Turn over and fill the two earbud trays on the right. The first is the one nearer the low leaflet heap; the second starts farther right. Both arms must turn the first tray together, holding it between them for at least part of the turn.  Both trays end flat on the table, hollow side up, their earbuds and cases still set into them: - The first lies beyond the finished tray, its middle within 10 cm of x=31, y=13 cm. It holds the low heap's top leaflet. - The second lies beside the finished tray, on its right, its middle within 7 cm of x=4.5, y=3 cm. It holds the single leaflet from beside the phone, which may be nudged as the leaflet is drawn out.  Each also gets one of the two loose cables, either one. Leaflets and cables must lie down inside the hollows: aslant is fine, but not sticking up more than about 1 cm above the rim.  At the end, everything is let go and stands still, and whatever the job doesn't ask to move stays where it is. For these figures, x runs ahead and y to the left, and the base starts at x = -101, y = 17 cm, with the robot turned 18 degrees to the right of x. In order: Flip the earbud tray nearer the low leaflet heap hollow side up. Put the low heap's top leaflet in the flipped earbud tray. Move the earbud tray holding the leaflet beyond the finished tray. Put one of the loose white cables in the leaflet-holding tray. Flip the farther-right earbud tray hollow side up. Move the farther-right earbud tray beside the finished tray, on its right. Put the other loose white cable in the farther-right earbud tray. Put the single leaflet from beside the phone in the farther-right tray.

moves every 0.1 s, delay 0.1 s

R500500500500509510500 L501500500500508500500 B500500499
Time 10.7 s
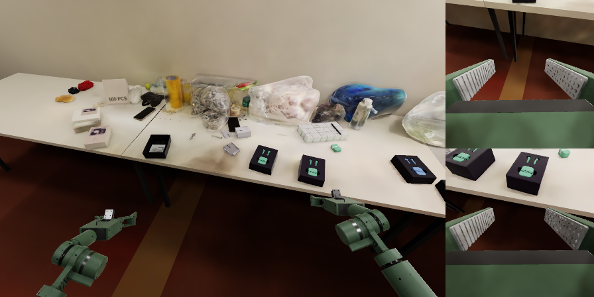C541 R608693388502570571600498498087e612641251 L397701373499567574600500500087e390644233 E500541

R500500500501519519500 L501500500500517500500
R499500500501521521500 L499500500500519500500
R499500500501521521500e486501500 L498500500501519500500
R500500501501521521500e486501501 L498500500501519500500
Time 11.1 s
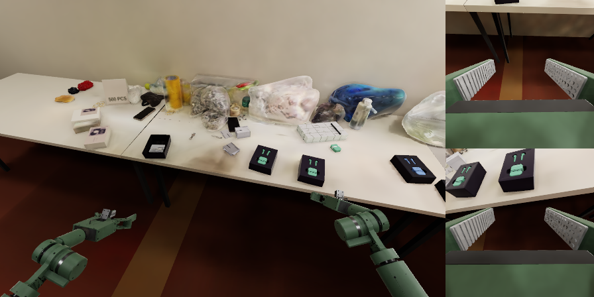C541 R608693388502570571593525472086e605642251 L398701373518567572597499477087e369638236 E500541

R500500500501520521500 L498500499500519500500
R499500500501521522500 L498500499500519501500
R500500500501521521500 L497500500500519501500
R500500500501521521500 L501500500500517500500
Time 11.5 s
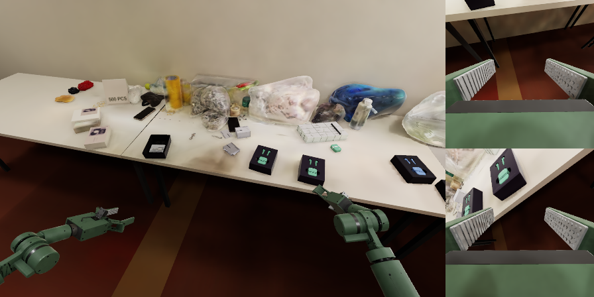C541 R608693388502570571566552447086e597642251 L400701372539566564586499449087e344620248 E500541

R499500500501512512500 L493499502500509501500
R499500500501511512500 L488502502499506502500
R501500500500509510500 L498499501500509500500
R500499501500512512500 L502494503501514499500e515523497
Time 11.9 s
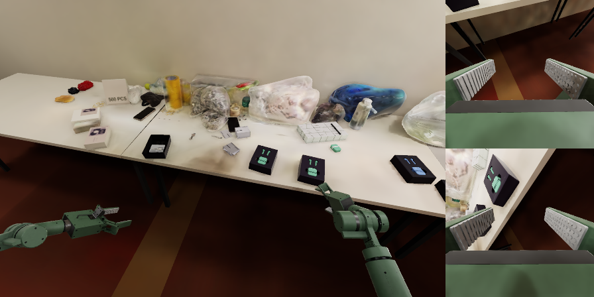C541 R608693388502570571541565436086e590641252 L398702372548567556576500435087e335603263 E500541

R500499500501519519500 L503498501501517498500e522528502
R499500500501511512500 L502499502500509498500
L501497503
hold
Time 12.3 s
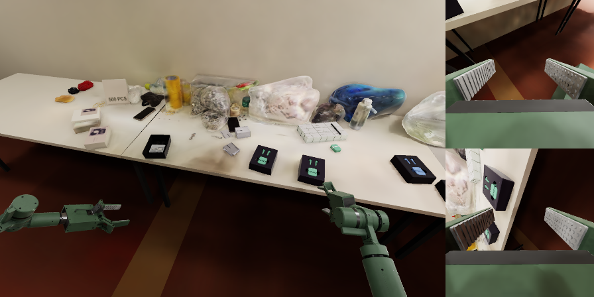C541 R607693388502570572517570431086e586640253 L399701372558566548564499423087e340610264 E500541

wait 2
L508501497500501499500e502503499
L527500488500506498500e507510498
L549499475500513497500e513517497
L565498463500518496500e520524496
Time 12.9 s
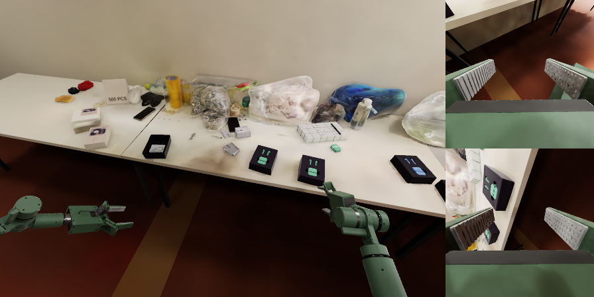C541 R608693388502570572517570431086e586640253 L407701368563565543558498419087e342613263 E500541

L573495454500522496500e527529493
L573492449501523497500e532532491
L567490447502523497500e536533488
L556490446502522498500e540532486
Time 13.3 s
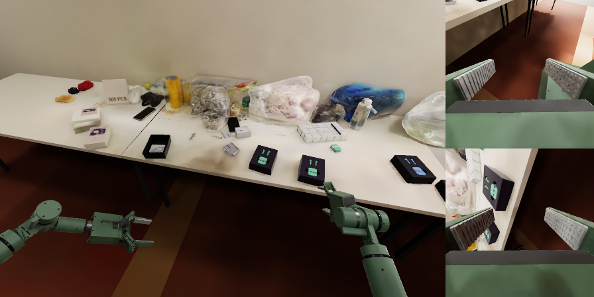C541 R608693388502570572517570431086e586640253 L437698348577561520528496404087e354625260 E500541

L545490450503519500500e542529483
L533492454503516501500e541525482
L522495460502513501500e540521483
L514497466501510502500e537516485
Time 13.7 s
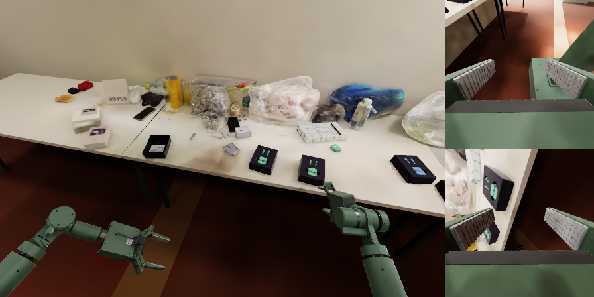C541 R608693388502570572517570431086e586640253 L454695326579562500500500400087e371636253 E500541

L508497473500507502500e531512487
L504498480500505502500e523508490
L502500489e513504494
L501500496e505502497
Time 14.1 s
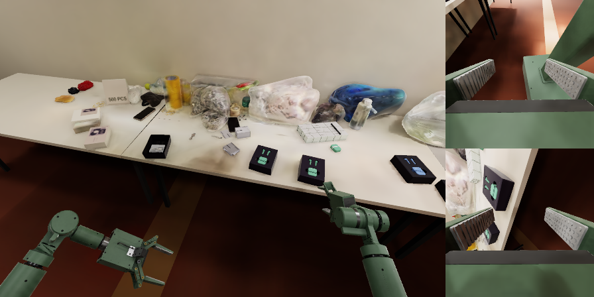C541 R608693388502570572517570431086e586640253 L457694316576564492490500400087e383641249 E500541

hold
hold
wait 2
R496498501e501500501
R483493505501500505500e504501500
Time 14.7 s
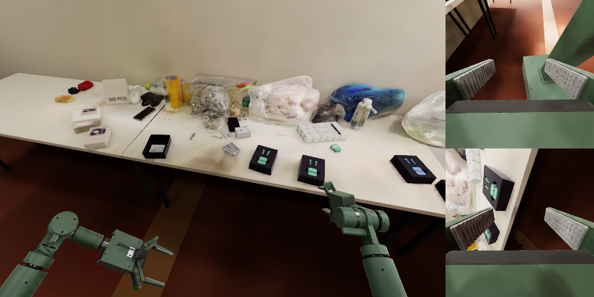C541 R607693388502570572517570431086e586640253 L457694315576564492490500401087e384641248 E500541

R465487508503499512500e509502499
R447482507503498516500e514503497
R430482502501496520500e517503496
R414485492498494523500e519503496
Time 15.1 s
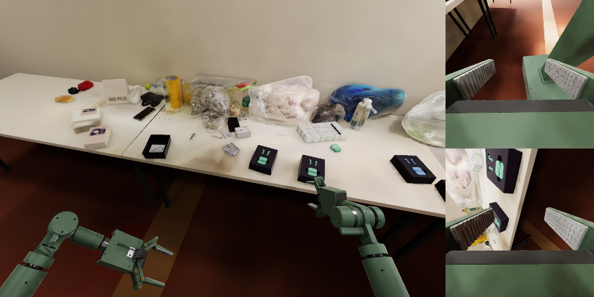C541 R588686391486566574504575433086e591641253 L457694315576564492490500401087e384641248 E500541

R401490476494493525500e521502494
R393498458489492525500e522502493
R392506438483490524500e522501494
R397513420478489523500e521501494
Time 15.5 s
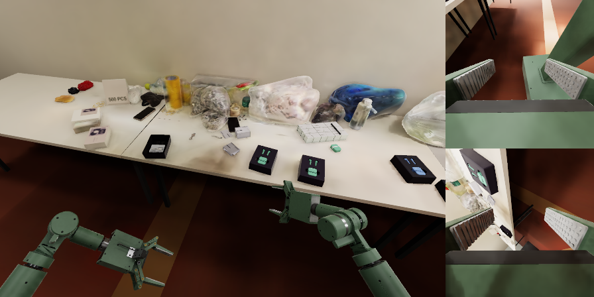C541 R544683377454564561484562423086e599642251 L457694315576564492490500401087e384641248 E500541

R408517407475490520500e519500493
R422519400473491515500e517500493
R438519400473492511500e514499494
R455515411477493508500e512500494
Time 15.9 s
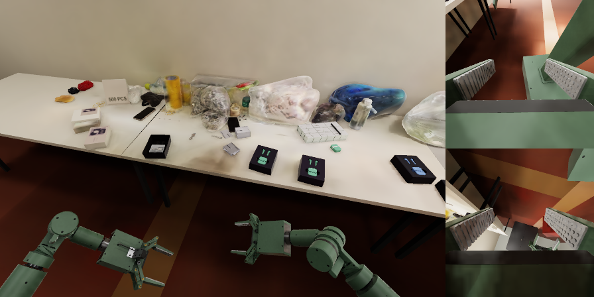C541 R506690336429565527484523404086e607642248 L457694315576564492490500401087e384641248 E500541

R471511431482495505500e509500496
R485507459489497502500e505500498
R496503486496499500500e501500499
R499500497
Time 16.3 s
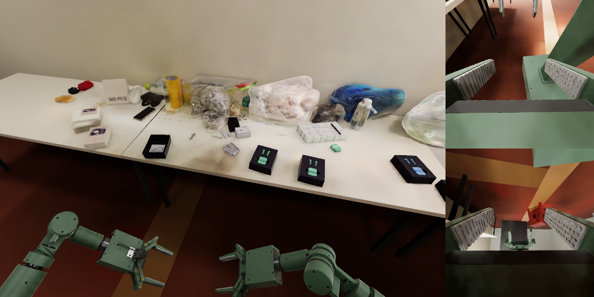C541 R496694311424565508490500401086e610642246 L457694315576564492490500401087e384641248 E500541

hold
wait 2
B505499498
B510498497
B514497496
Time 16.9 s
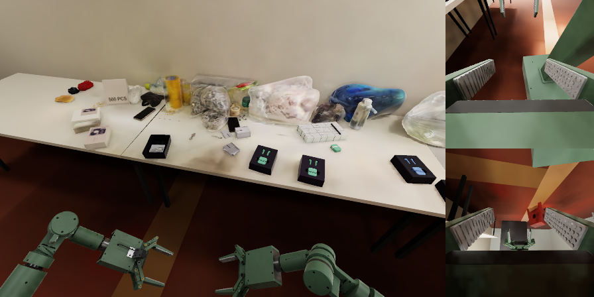C541 R496694311424565508489500401086e610642247 L457694315576564492490500401087e384641248 E500541

B518496496
B519496495
B519496495
B519496495
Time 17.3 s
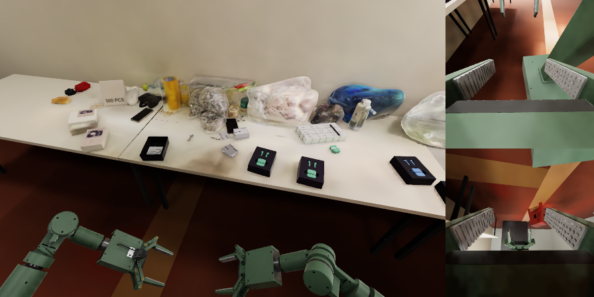C541 R494693310424565509488500401086e608641244 L456693315576564491489500401087e381641249 E500541

B519495495
B519495495
B519495495
B519496495
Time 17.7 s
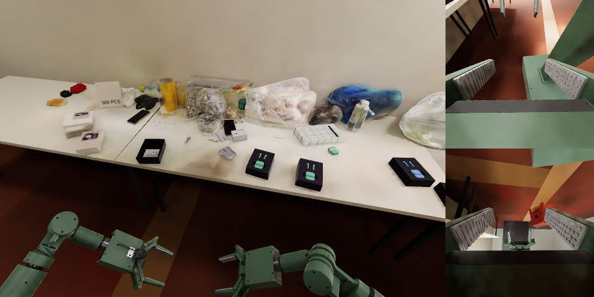C541 R492695314424565509489500401086e606643248 L454695318576564492489500401087e380643252 E500541

B519496495
B519496496
B520496496
B520495495
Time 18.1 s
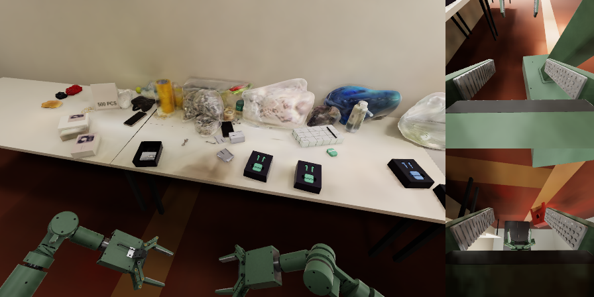C541 R496697312424565509488500401086e610645246 L458697317576564491488500401087e383645251 E500541

B520495495
B519495495
B519496495
B519496495
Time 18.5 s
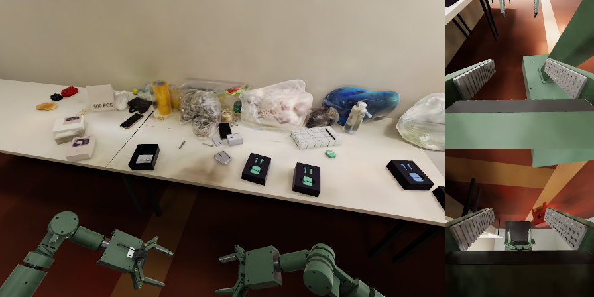C542 R493695311424565508489500401086e607643246 L455695315576564492489500401087e381643248 E500541

B519496495
B519496495
B519495495
B519495495
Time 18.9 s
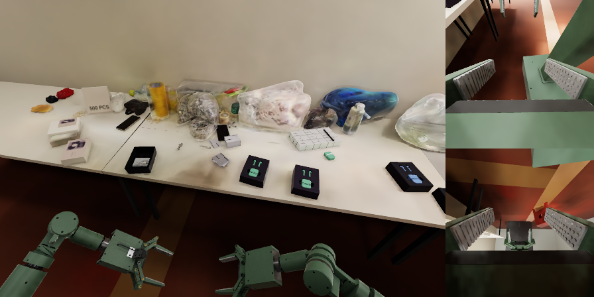C541 R497693314424565507490500401086e612641250 L459693318576564493490500400087e386641250 E500541

B520495495
B520496495
B520496495
B519496495
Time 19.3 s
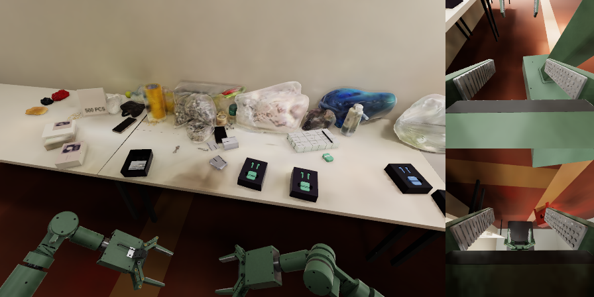C543 R494697309424565507491500400086e609645246 L456697313576564493491500400087e383645245 E500541

B519496495
B519496496
B519496495
B519495495
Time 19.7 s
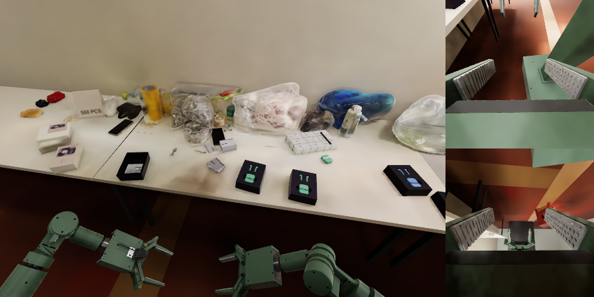C541 R496695312424565508490500401086e610643248 L458695316576564492490500400087e384643249 E500541

B519495495
B519495495
B520496495
B520496495
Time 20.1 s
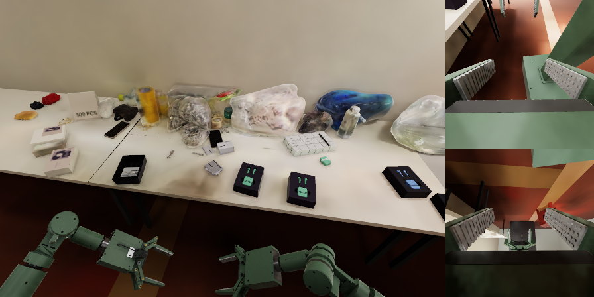C541 R496696314424565509488500401086e610644248 L458696318576564491489500401087e384644252 E500541

B520496496
B519496496
B519496495
B519495495
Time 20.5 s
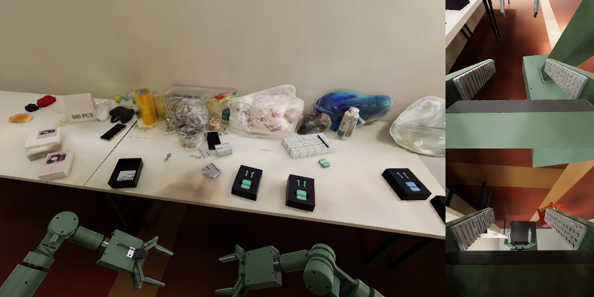C541 R496692313424565508490500401086e611640249 L458693317576564493490500400087e384640249 E500541

B519495495
B519495495
B520496495
B520496495
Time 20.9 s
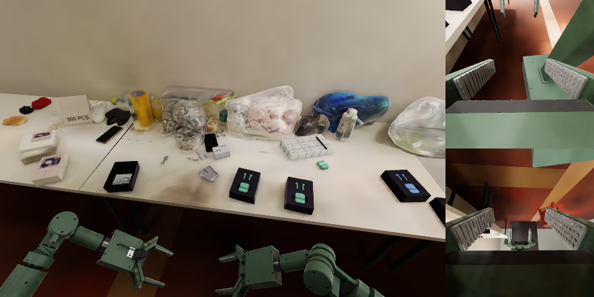C541 R496692314424565508489500401086e610640250 L458693319576564492490500401087e384640251 E500541

B520496495
B519496495
B519496495
B519496495
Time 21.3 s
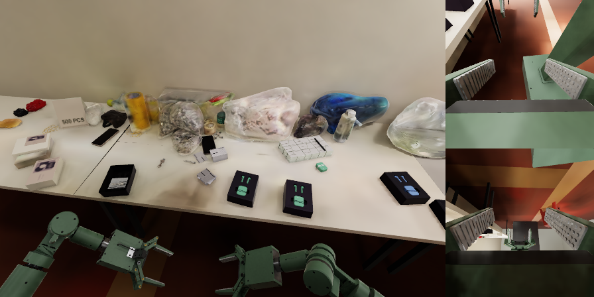C541 R495696310424565508489500401086e609643246 L457696315576564492490500401087e383643247 E500541

B519496496
B519495496
B519495495
B519495495
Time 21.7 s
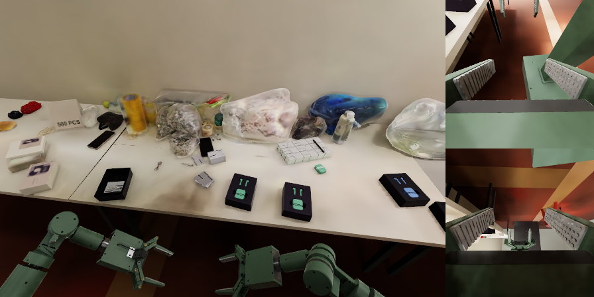C541 R495692314424565508490500401086e610640250 L457693318576564492490500400087e384640250 E500541

B520496495
B520496495
B520496495
B519496495
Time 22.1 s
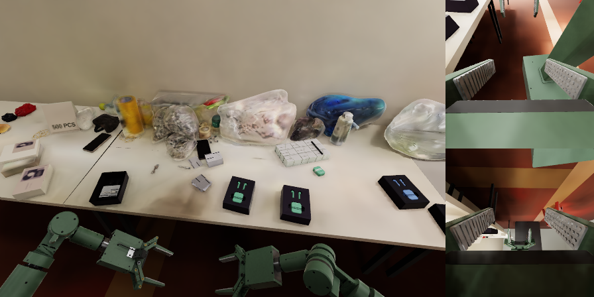C541 R494694315424565509489500401086e608641250 L456694320576564492489500401087e382641253 E500541

B519496495
B519496495
B519496496
B519495495
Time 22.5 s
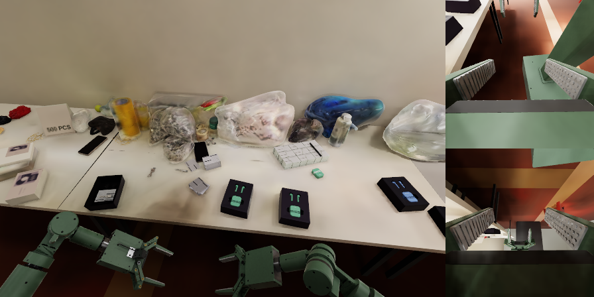C541 R495693313424565509489500401086e609641247 L457693317576564492489500401087e383640251 E500541

B519495495
B519495495
B520496495
B520496495
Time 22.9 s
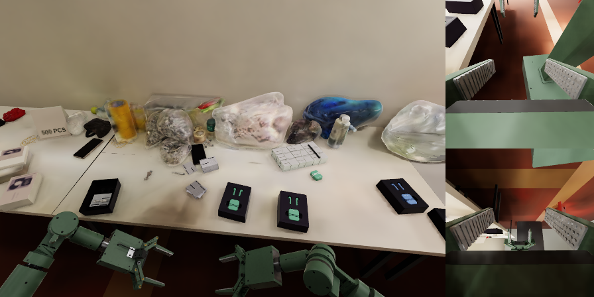C541 R493694314424565509488500401086e606642248 L454694319576564491488500401087e380641253 E500541

B520496496
B520496496
B519496495
B519496495
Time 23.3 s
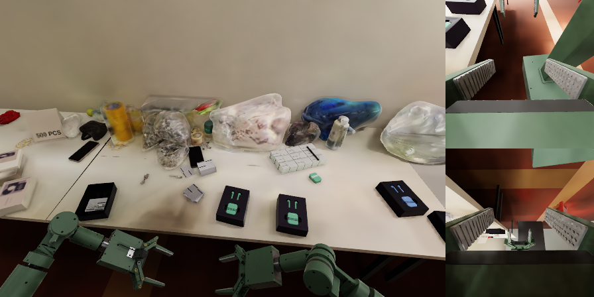C541 R495694316424565508489500401086e609642250 L457694320576564492489500401087e383642253 E500541

B519496495
B519496495
B519495495
B519495495
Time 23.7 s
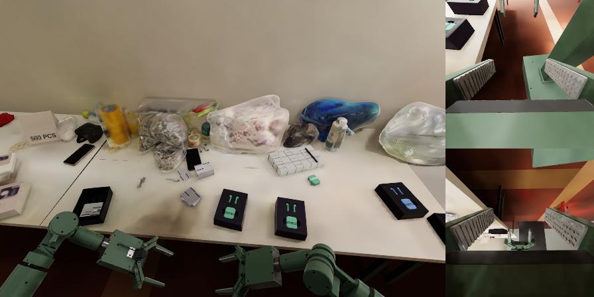C542 R492694312424565509487500401086e605642245 L454694317576564491488500401087e379641251 E500541

B519495495
B520496495
B520496495
B520496496
